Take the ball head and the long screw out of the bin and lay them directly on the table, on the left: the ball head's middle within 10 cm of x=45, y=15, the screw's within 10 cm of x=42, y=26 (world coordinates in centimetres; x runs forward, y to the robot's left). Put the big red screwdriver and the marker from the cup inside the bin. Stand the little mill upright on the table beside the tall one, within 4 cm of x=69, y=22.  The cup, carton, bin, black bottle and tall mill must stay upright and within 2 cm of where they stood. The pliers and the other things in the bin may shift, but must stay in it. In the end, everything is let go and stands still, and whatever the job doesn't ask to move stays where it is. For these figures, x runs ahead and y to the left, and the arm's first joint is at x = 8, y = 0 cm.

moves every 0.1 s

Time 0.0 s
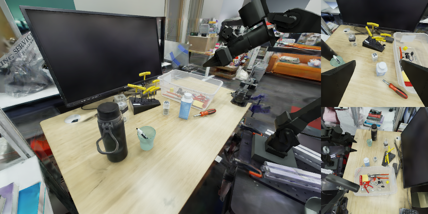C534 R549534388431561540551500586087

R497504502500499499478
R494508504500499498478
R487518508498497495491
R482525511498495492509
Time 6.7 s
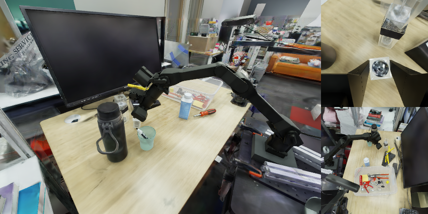C534 R474596375443582508513500599033

R500506501500501500526
R500502500499500499526
R500500500500500500525
R500500500500500500505
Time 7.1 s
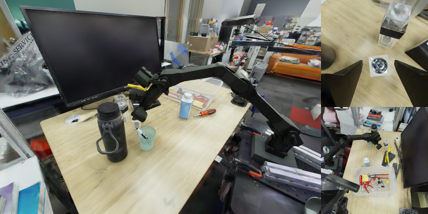C534 R474597375443582508513500599059

R500502501
R500500499
hold
hold
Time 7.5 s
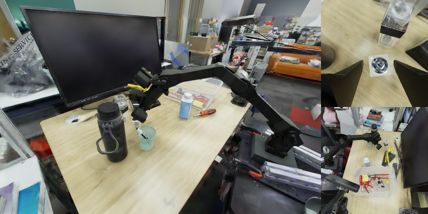C534 R474597375444582508513500599058

hold
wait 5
R503496499
R506493500
R513484497
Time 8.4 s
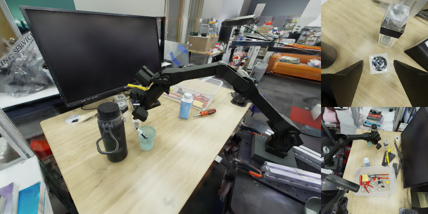C534 R475595375444582508513500599058

R519476495500500502500
R522479488501499506477
R522483482502498510477
R523490474502497513489
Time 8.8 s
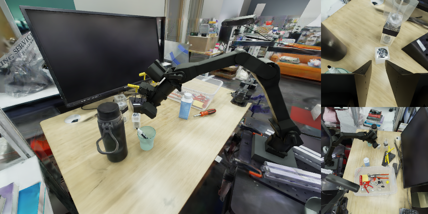C534 R484586369436576508511499599031

R524492468502496514509
R525494463502495516500
R527495460501494517500
R523496464500494516500
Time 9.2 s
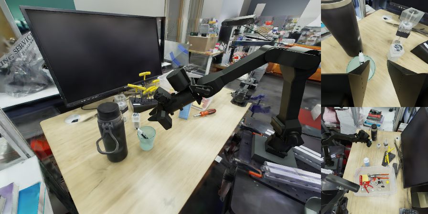C534 R493583354420560504504499600032

R519498469500494514500
R508500478500496510500
R500503485500497507500
R494505493500499503500
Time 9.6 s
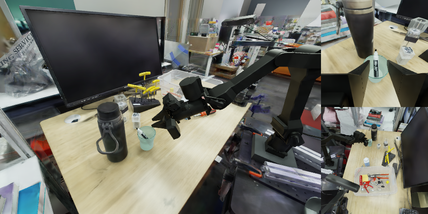C534 R496583346412548499499499600032

R491507498
R493504500
R498502501
hold
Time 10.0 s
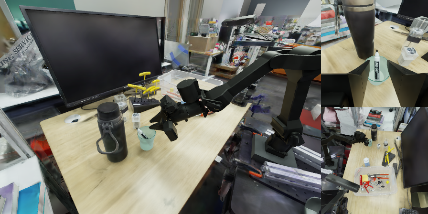C534 R494584346412548499498499600032

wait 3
R495503500
R490505500
R481509500
R475512500501501499500
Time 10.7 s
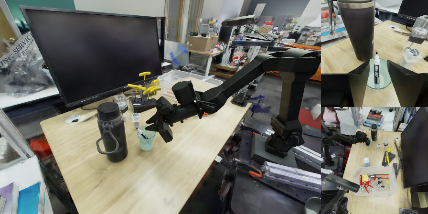C534 R489587346412548500499499600032

R475512500
R478511500
R483509500
R487507500
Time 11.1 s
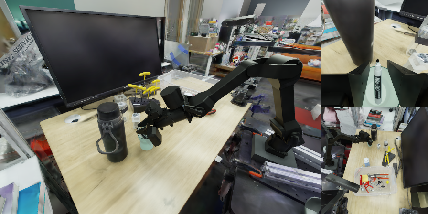C534 R481591346413549501500498600032

R494503501
R498502500
hold
hold
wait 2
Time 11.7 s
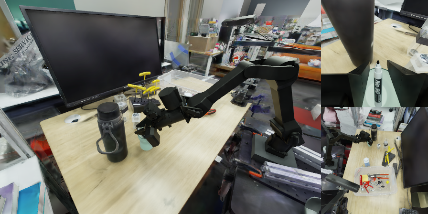C534 R480592346413549501500498600032

R500500500500500500468
R500500500500500500468
R500500500500500500482
R500500500500500500492
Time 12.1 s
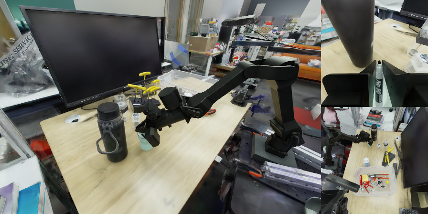C534 R480592346413549501500498600008

R500500500500500500492
R500500500500500500492
R500496500
R500491500
R499479501
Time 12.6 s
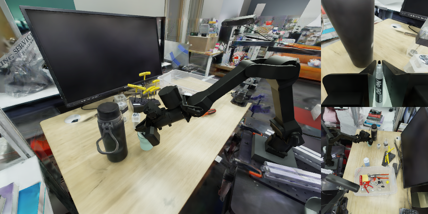C534 R480590346413550501500498600008

R499470501
R502460505499501499492
R505456509499502498492
R510464515499503497492
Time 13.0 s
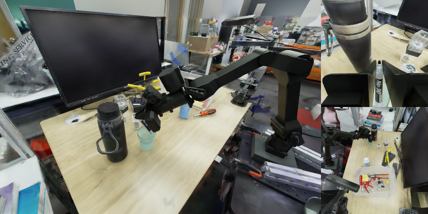C534 R480575348414551502501499600008

R513473517499503496492
R511484514499503496492
R508491509500502497492
R504496504
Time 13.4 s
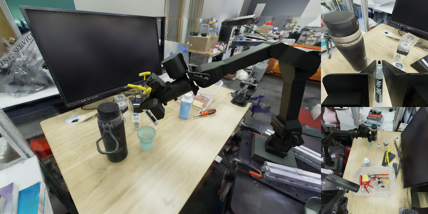C534 R484569353416555504504500600008

R502499502
hold
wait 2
R504497504500501500492
R507495509499502498492
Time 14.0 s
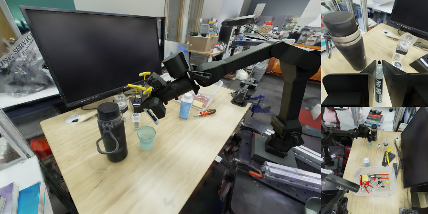C534 R485568354417555505505500600008

R517491520498505495492
R525488529498507493492
R536487540497510491492
R543488548496512489492
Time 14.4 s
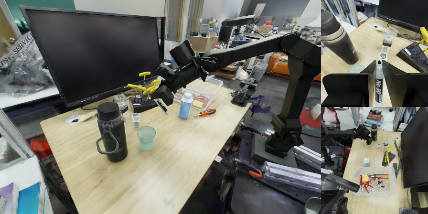C534 R497563367424564512517502599008

R547491552495514488492
R548493552494514488492
R548495551494515488492
R549496551494516488492
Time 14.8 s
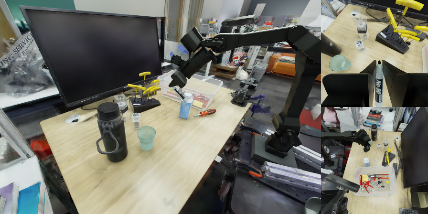C534 R516560388440577520537505593008

R549497551493516489492
R549498551492517490492
R548500552491518490492
R546502552490518491492
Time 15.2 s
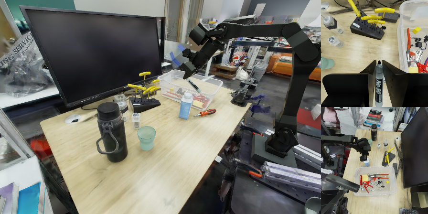C534 R535559410457587524560508580008

R546505553489519492492
R546508553489520492492
R543515552489521494492
R540521552488521495492
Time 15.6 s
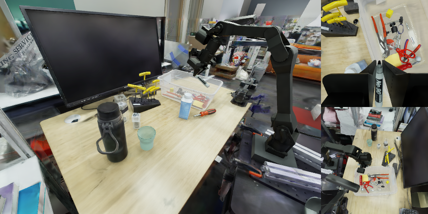C534 R553563431472594520580512558008

R533534550488521497492
R527542547489520499492
R515553539490519501492
R506560533491518502492
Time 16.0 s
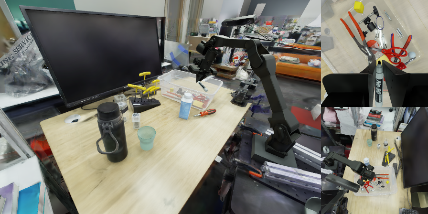C534 R563582448478597513593517531008

R499559524493514502492
R496557518495512502492
R496545511497507501492
R497535506498504501492
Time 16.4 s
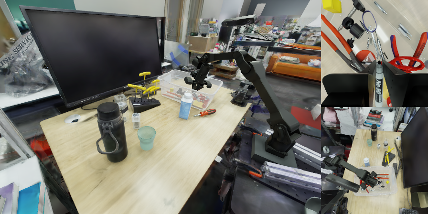C534 R562603454478597510597520516008

R499522504
R500515502
R500507500500500500520
R500502499500500500520
